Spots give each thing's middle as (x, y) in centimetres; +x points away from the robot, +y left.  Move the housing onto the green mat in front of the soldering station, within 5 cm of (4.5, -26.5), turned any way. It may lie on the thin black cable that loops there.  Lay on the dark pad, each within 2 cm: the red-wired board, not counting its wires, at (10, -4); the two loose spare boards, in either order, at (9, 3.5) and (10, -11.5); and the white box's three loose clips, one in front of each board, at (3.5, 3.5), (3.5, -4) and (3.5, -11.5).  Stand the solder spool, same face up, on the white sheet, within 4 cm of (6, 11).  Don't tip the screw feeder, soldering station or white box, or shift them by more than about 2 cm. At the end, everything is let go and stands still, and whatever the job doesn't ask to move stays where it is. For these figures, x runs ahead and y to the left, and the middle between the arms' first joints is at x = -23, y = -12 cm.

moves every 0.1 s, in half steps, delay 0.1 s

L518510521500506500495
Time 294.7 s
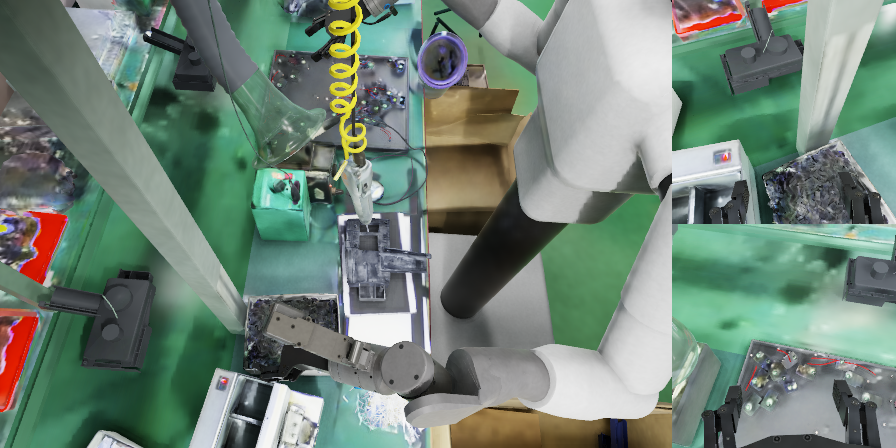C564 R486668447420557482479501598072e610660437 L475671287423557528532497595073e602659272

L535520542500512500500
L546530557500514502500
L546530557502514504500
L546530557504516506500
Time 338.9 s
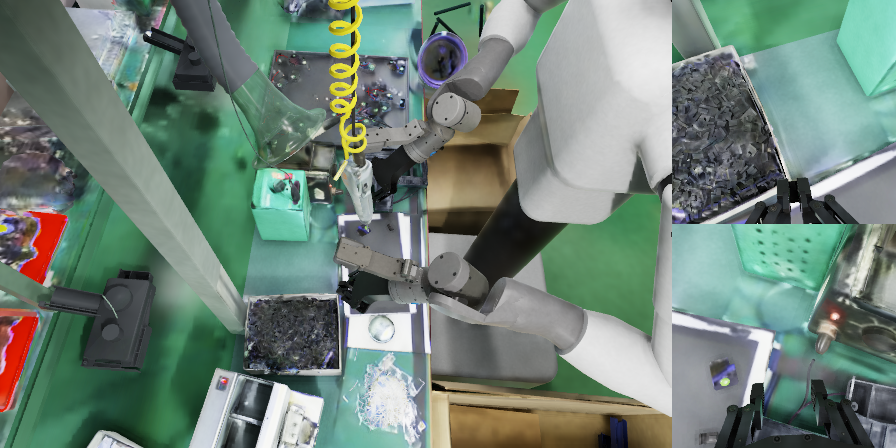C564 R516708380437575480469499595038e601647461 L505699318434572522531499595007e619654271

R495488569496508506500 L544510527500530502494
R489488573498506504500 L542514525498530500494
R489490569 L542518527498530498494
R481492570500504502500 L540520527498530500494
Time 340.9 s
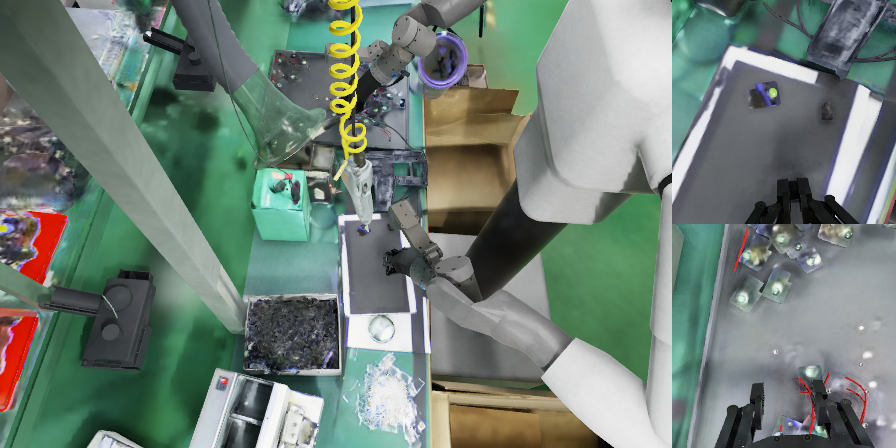C564 R503714442442582495491500600038e606626479 L531718344470578555588500547007e604645252

R489504511 L500506500
R490502507 L500506500
R488502507 L500506502
R488502505500502502500 L500506502
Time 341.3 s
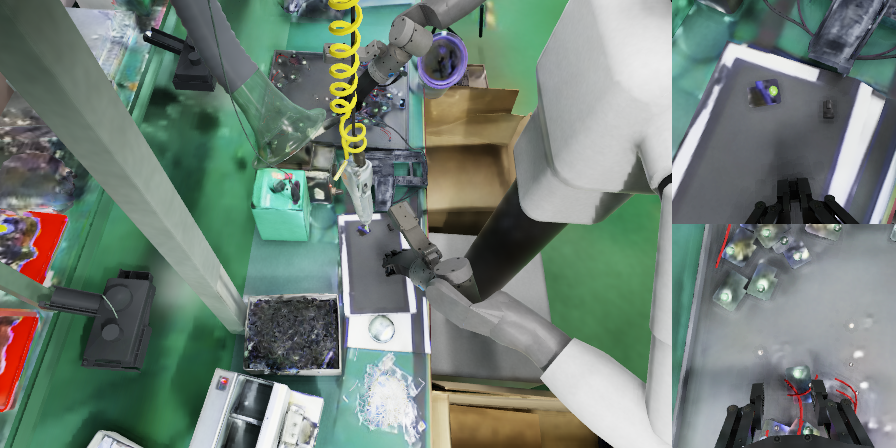C564 R503716444443582496492500600038e606627479 L531719344470578555588500547007e604645253

R486500505 L500506502
R488498503 L500506500
R492496501 L500504500500502500516
R494496498 L500502502500502500516
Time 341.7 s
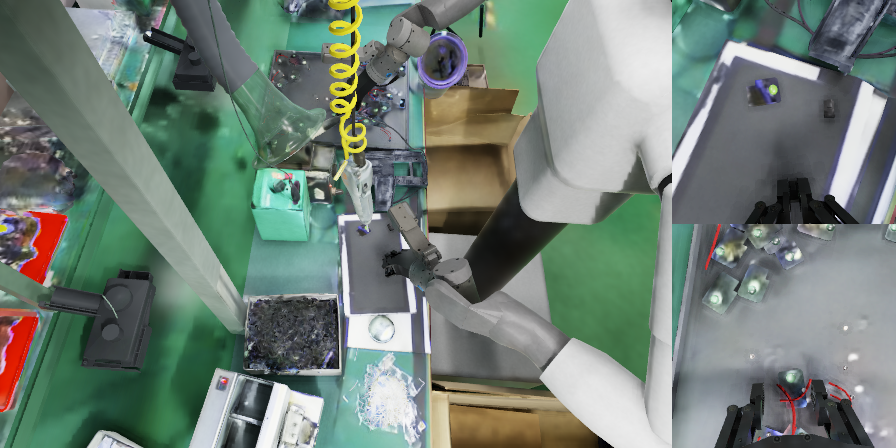C564 R502717445443582497493499600038e606627478 L531719345470578555588500547009e604645253

R494494496 L500502500500500500513
R494494496
R492494497
R492494497
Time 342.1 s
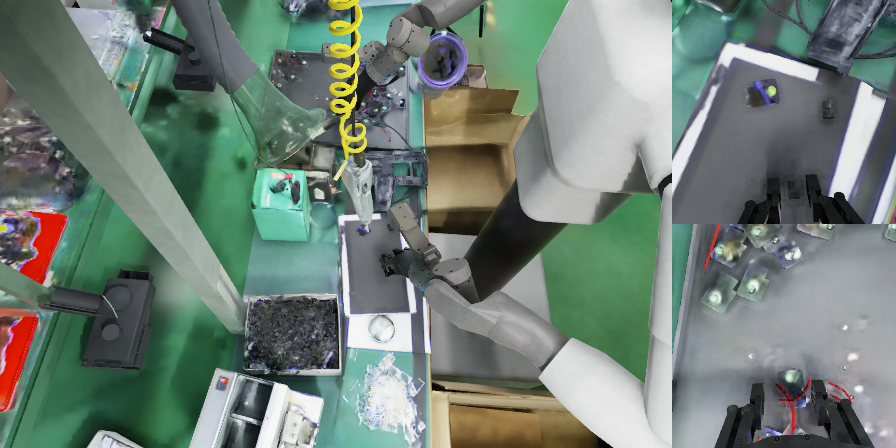C564 R502717445443582496493499600038e606627478 L531720345470578555588500547022e604645253

R494494496
R496496498
R496496498
hold
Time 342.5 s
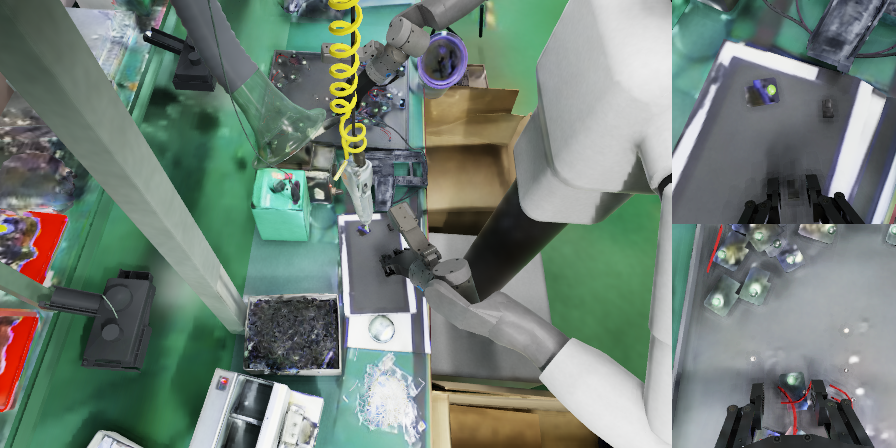C564 R501717445443582496493499600038e606627478 L531720345470578555588500547022e604645253

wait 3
R500504502
R500508504
R502512506
R504514506
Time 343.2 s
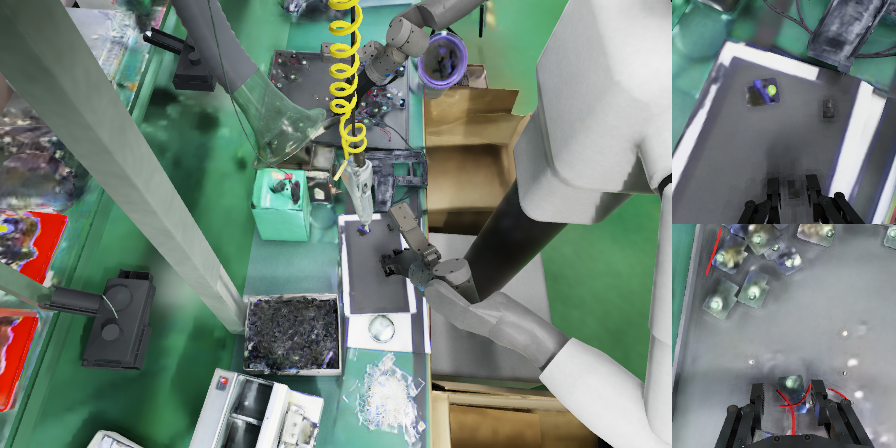C564 R501717446442581496493499600038e606628478 L531720345470578555588500547022e604645253

R504516506
R504516506
R504514502
R504514500
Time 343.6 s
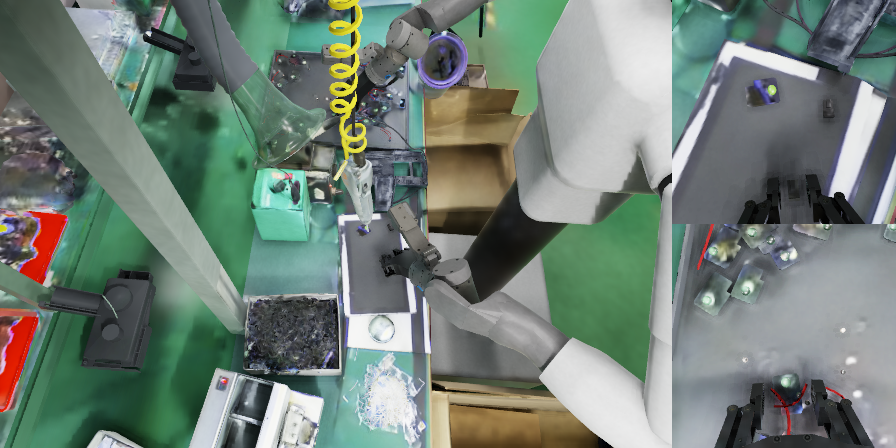C564 R501719447442581497493499600038e606629478 L531720345470578555588500547022e604645253

R502514500
R502514500
R502512500
R504514500
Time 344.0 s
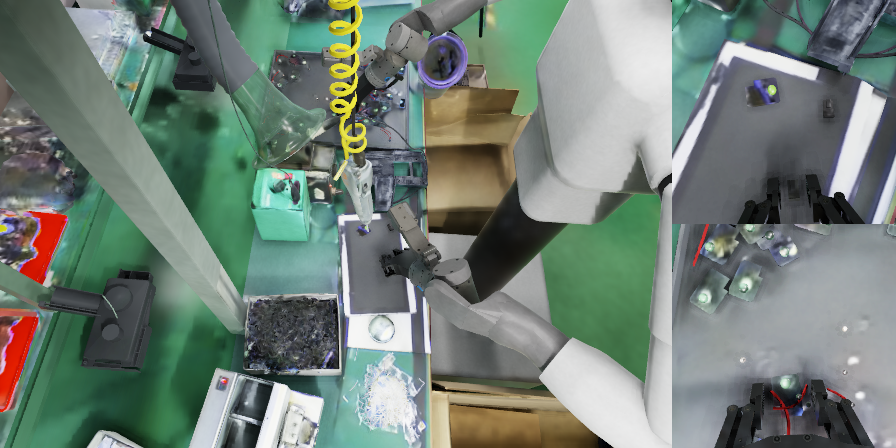C564 R500721446441581496493499600038e605630477 L531720345470578555588500547022e604645253

R506518500
R500500500500500500500
R500500500
hold
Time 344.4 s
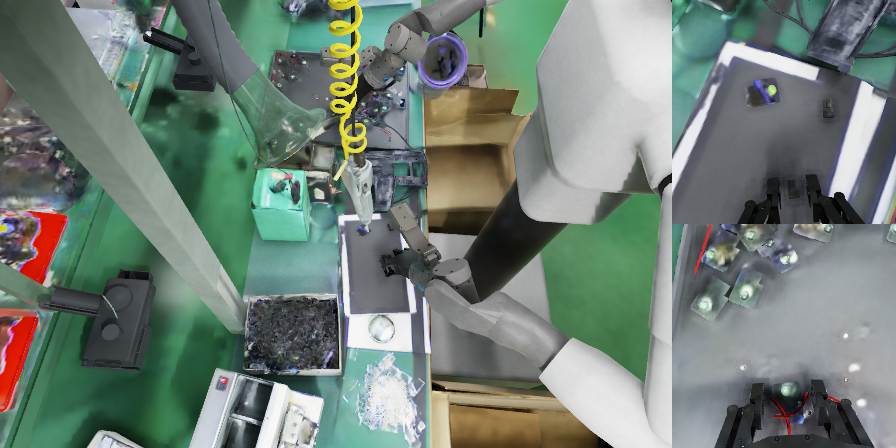C564 R499721446440580496493499600038e605630477 L531720345470578555588500547022e604645253

hold
R504506502500500498487
R506506502500500498487
R504506500500500500466
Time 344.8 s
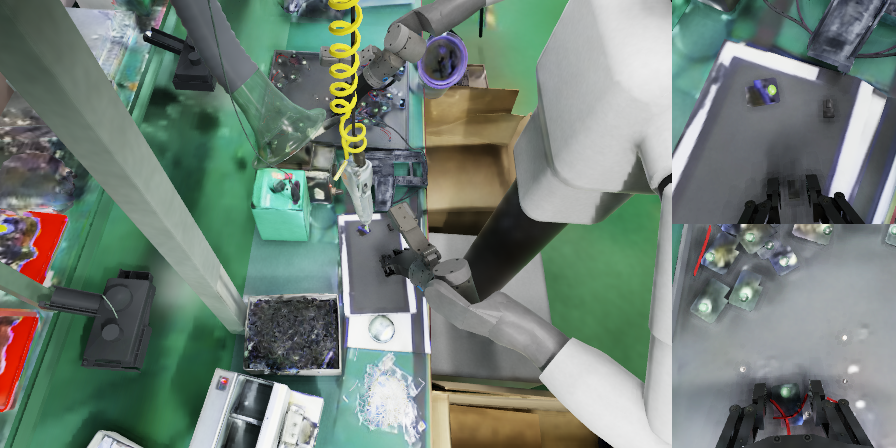C564 R499721447440580496493499600031e605630477 L531720345470578555588500547022e604645253

R504506500500500500473
R502504500500500500480
R502504500500500500480
R502494500500500500480
R502484500
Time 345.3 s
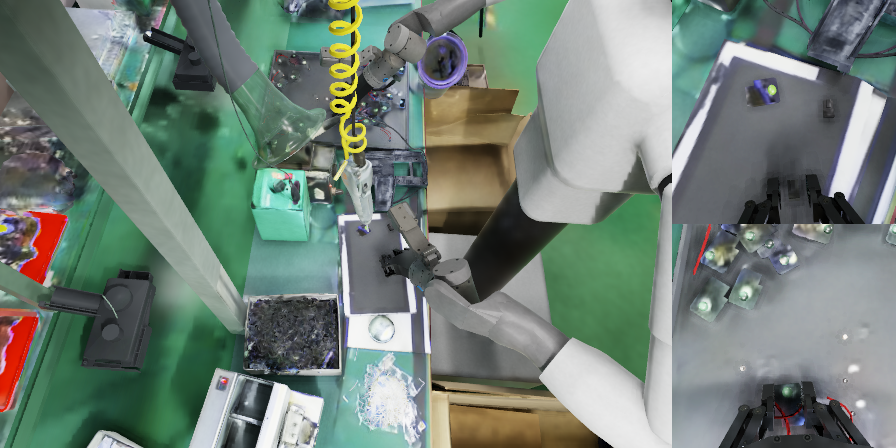C564 R499721446441580496493499600021e605629477 L531720345470578555588500547022e604645253

R502470500
R500460502
R498474502
R498490502
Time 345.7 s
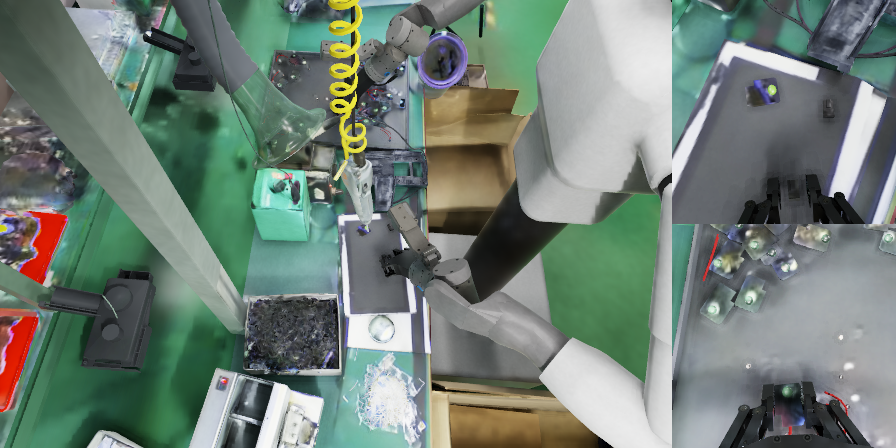C564 R500715446440580496493499600021e606627478 L531720345470578555588500547022e604645253

hold
hold
R510492475500496500490 L502476500
R520486448500494500490 L504454498
R525486432500490502490 L505456484506490504506
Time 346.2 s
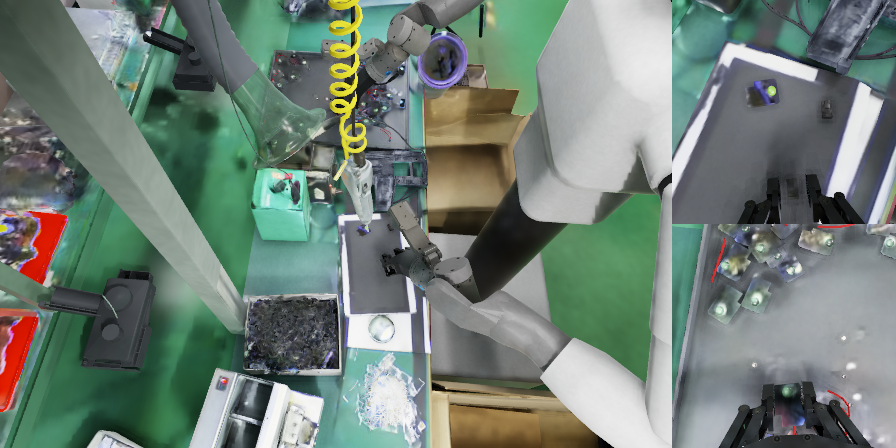C564 R501714444440580496492499600021e606627479 L532717344470578555588500547022e605644252

R527488428498490502490 L508472467511482507506
R527488430498488502490 L501482456506480504500
R525486430498488502490 L485482455502482500500
R525488432498488502490 L469476458500482500500
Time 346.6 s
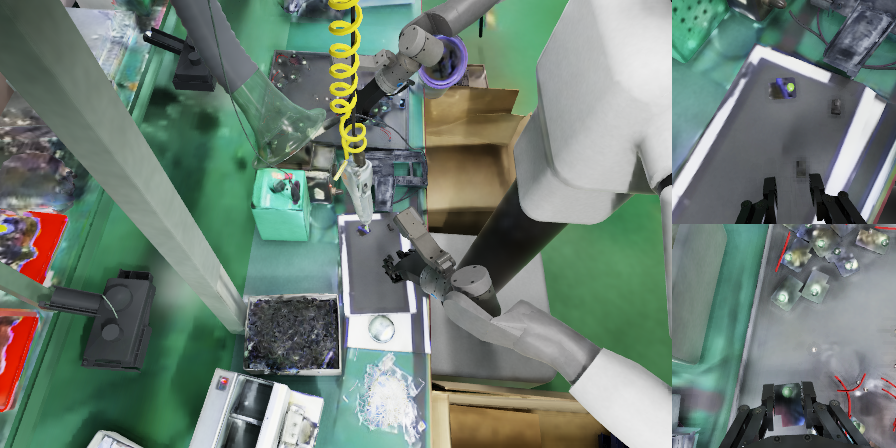C564 R506711429440579491483499599021e608628478 L530710337460574555581500558027e612639249

R527488430498488504490 L467476458500482500500
R527488430498486504490e513520487 L465476460500482500500
R527488428498486502490e513522485 L465478460498482498500
R525488430496486502490 L463478461498482498500
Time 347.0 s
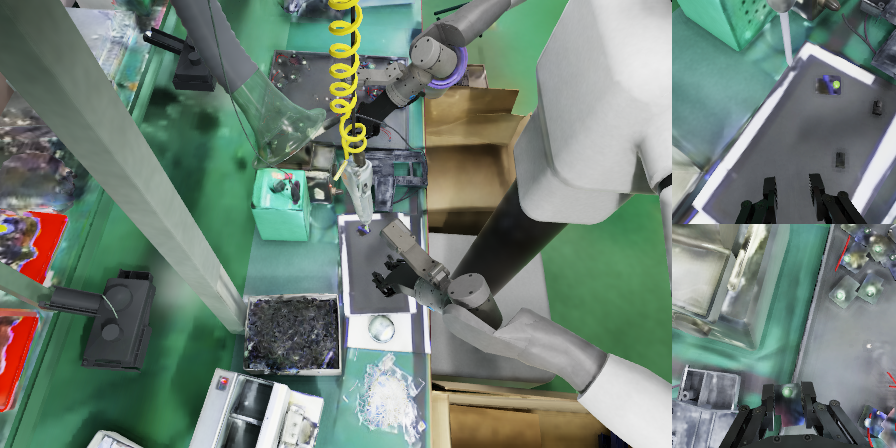C564 R511709415439578485474499597021e609631476 L523706329454575548573500569027e614638249

R525488432498486504490 L463478461500480500500
R527490430498486504490 L463482461498480500500
R527490428498486502490 L465484462498482498500
R525490430498486502490 L461482463500482498500
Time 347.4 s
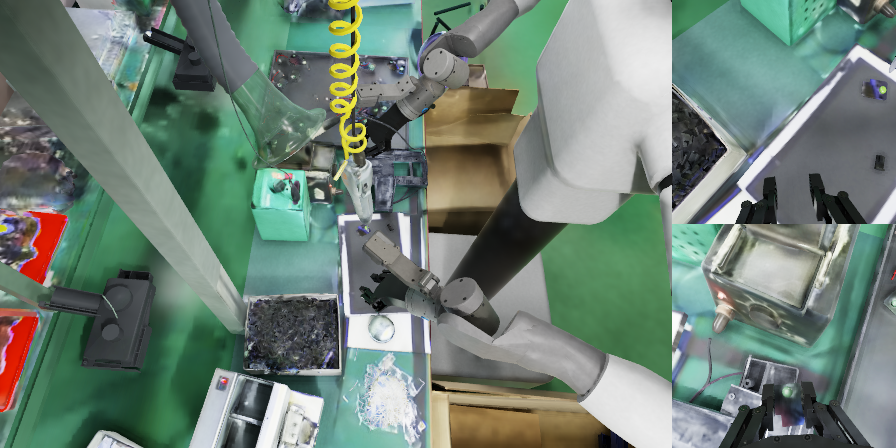C564 R516707401439576478465499594021e609634473 L516703321449576541563500578027e615640251

R521488430496486504490 L457482459500480500500
R523490430498486502490 L457486457498480498500
R523492428498486500490e502532472 L459488459498482498500
R521492428498488502490e502534468 L457488459498484498500
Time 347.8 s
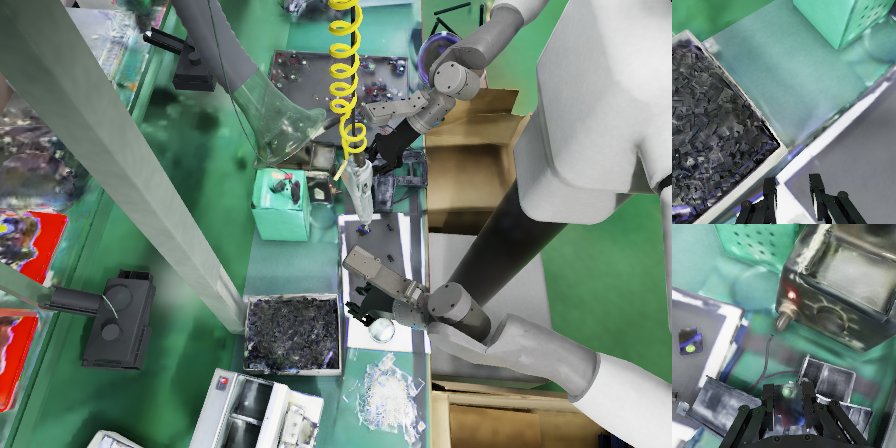C564 R520705388440575472456499590021e609639469 L509701312446577533552500586027e614644254

R525496428498488500490 L459490459498484498500
R525498428498488500490 L457490457500482498500
R519496428498488500490 L457492459500482496500
R519500430500488500490 L453496457498482496500
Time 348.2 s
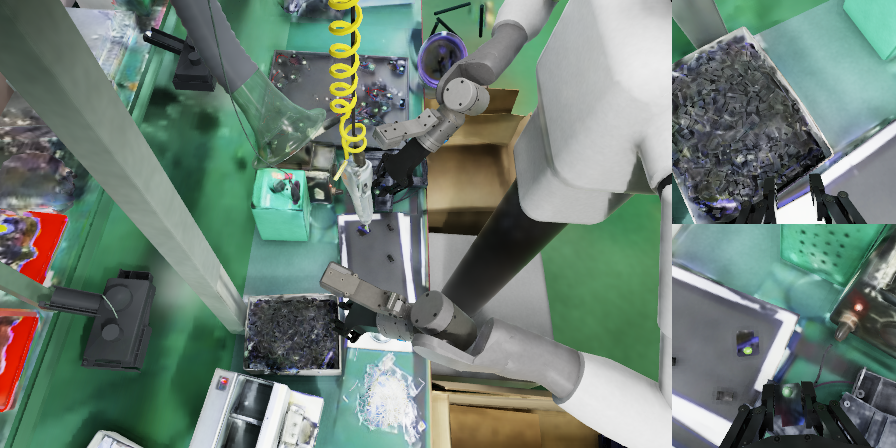C564 R525704374443575466448500586021e607646463 L501700303445579525541500591027e610647257

R517502431500488500490 L451498458500484498500e462508501
R519506430498488500490 L449514462500484498500e458504497
R517508431500488500490 L447528460496486498500
R517510431500486500490e491528457 L469522482500494498500
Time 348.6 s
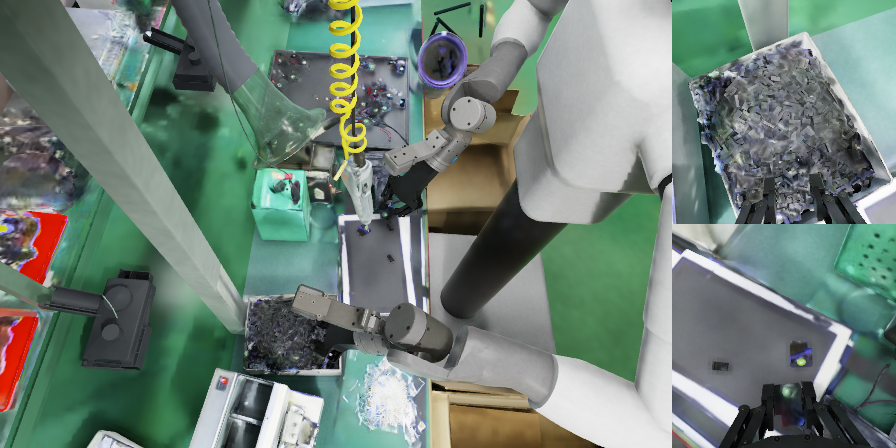C564 R529706360446575461441500581021e605651456 L491703295443581517530501595027e604650258

R513510429498486502490e491526457 L488506497
R511514429498486500490 L498498504
R509516429498486500490 Le493486482
R495512430500486500490 Le490484479
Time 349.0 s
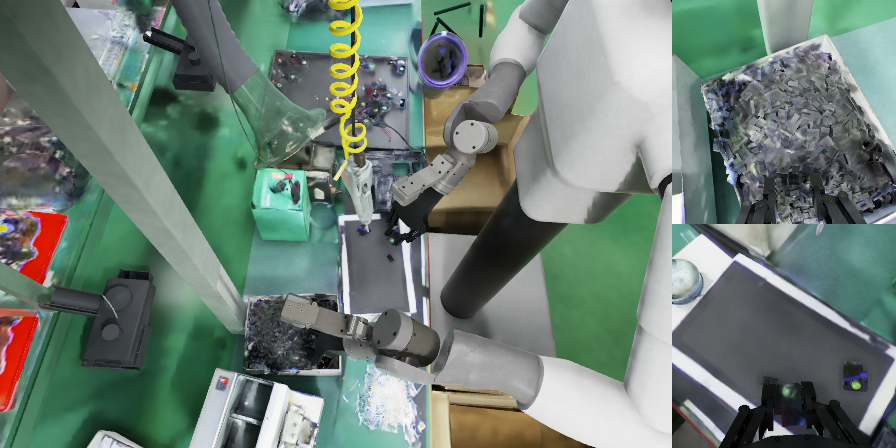C564 R531708346450574455433500575021e601656447 L490704295444581518529499596027e601650258

R489514431500486500490
R473510434502488500490
R465510438504488498490
R454508441504490496490 Le493484481
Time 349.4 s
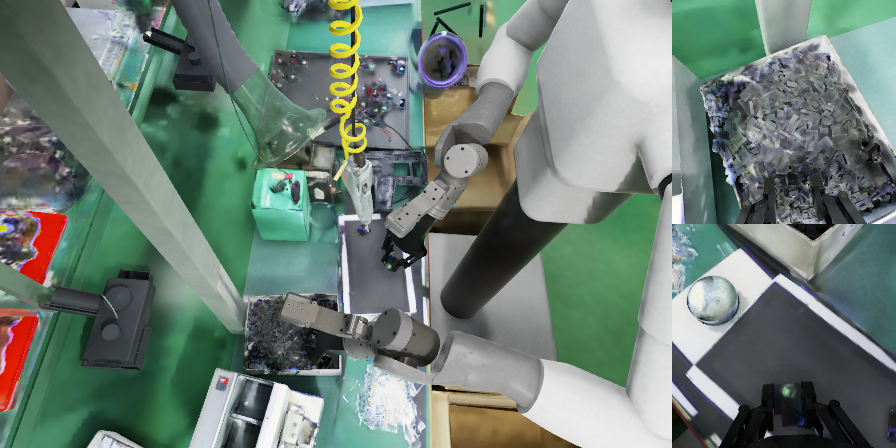C564 R528711333455575452427500568021e592659438 L490704295444581517530500596027e600648256

R454510451506492496490 Le490480477
R468506470 L500502496
R474512480
R479520482502498498490
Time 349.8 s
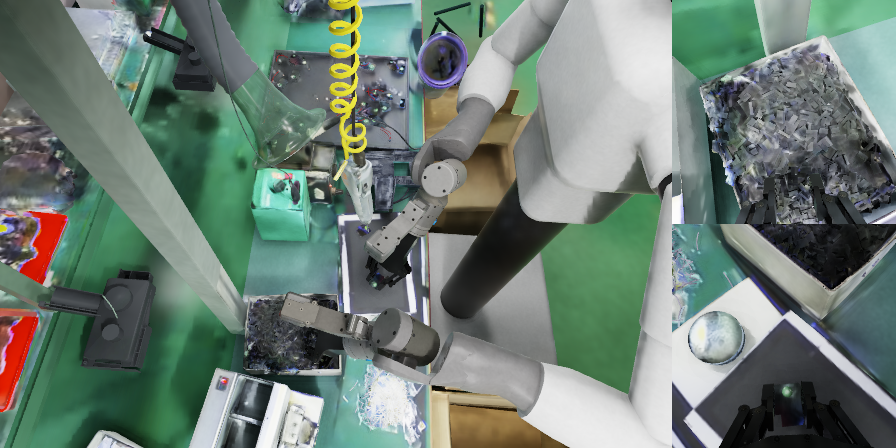C564 R521713326459578452424500565021e584659429 L490704294444581517530500595027e600646254

R476516480502496498490
R479510484 Le490480479
R485508491 Le490478479
R494510494 L500500496
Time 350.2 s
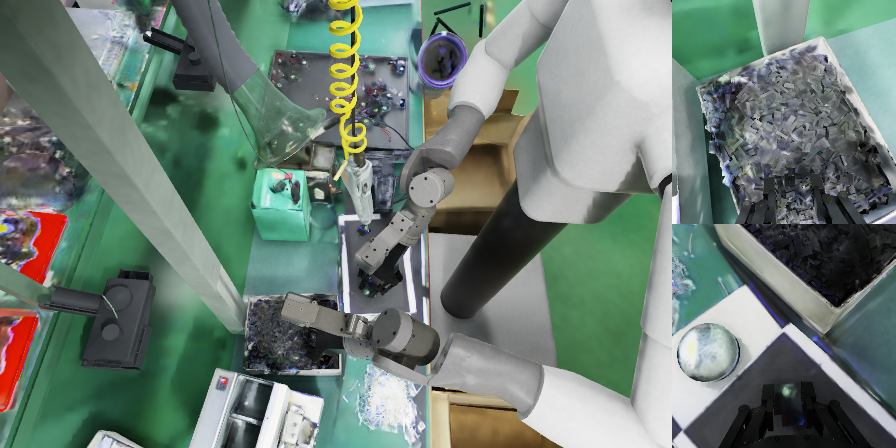C564 R518716323461579453423500564021e580659426 L490704295444581518529500596027e599645252

R498510496
R498512496e484494501
R498510496e482494499
R492512501502500502490 Le491480483
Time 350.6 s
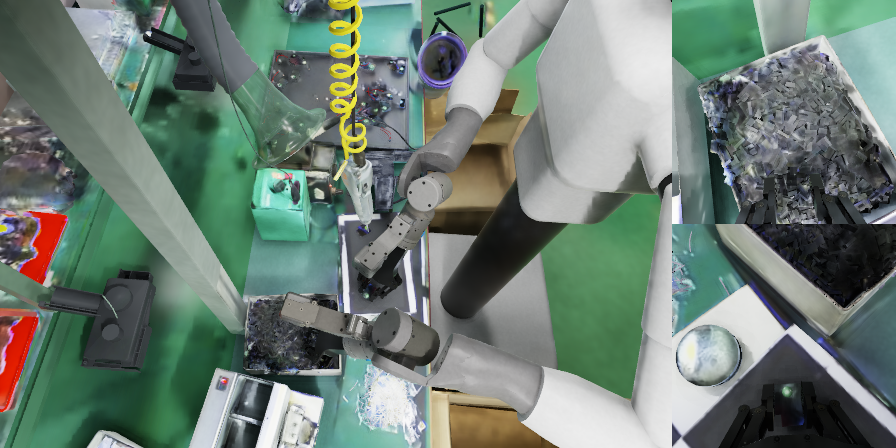C564 R518718322461579452423501564021e578658426 L490704295444581518530500596027e598644251

R494514500 Le491480481
R496506498
R500504500500500500516
R500504500500500500516
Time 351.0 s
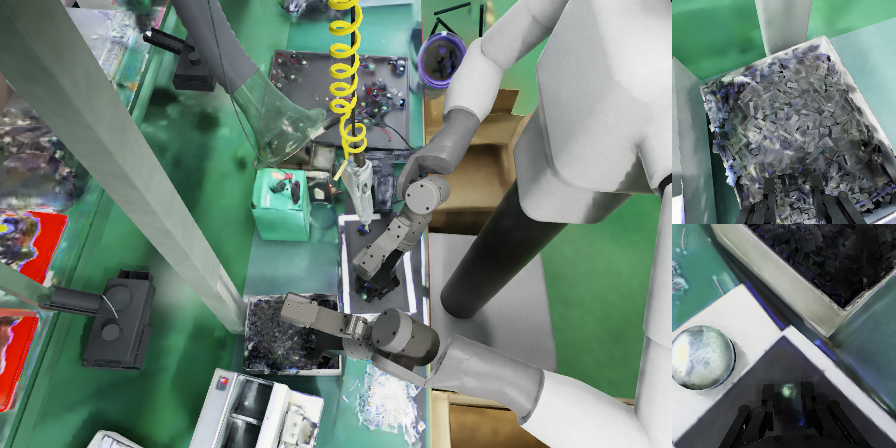C564 R517719322460579453423500564022e577658426 L490704294444581517530500595027e598642249

R500502500500500500513
hold
hold
hold
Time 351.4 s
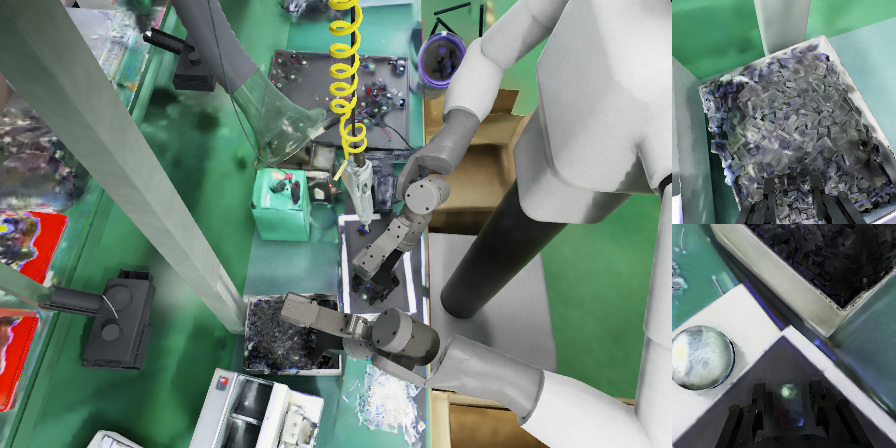C564 R517719322460579453423500564035e577658426 L490704295444581517530500596027e597642249

hold
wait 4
L500506500
L500512500
L500510500
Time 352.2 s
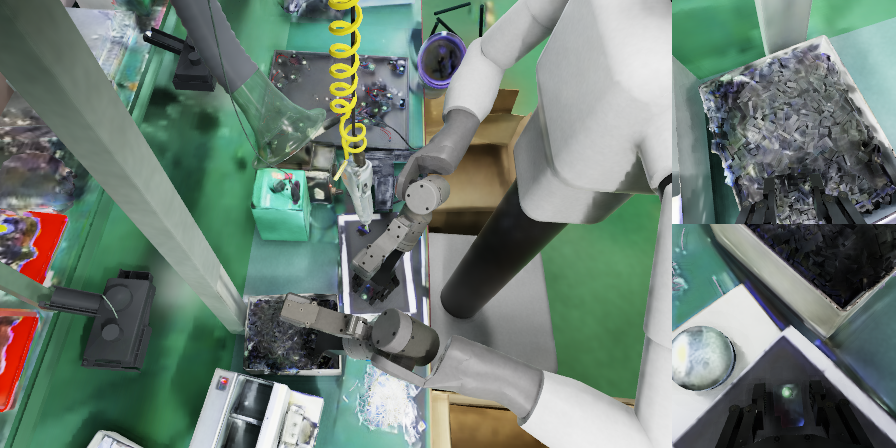C564 R517719322460579453423500564035e577658426 L490705294444581517529500596027e597642249

L500510500
L498512500
L500510502
L500508504
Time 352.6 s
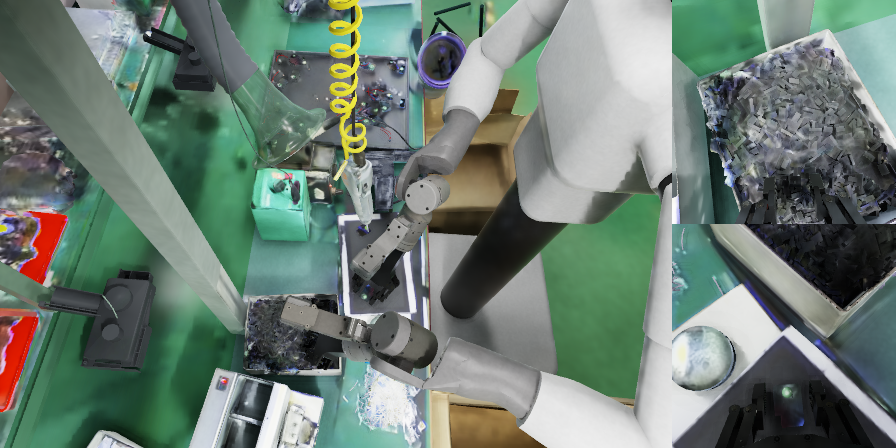C564 R517719322460579453423500564035e577658426 L489707294444581517529500596027e597641249

L498508504e494494494
L500510502e492492495
L500510498
L500510500
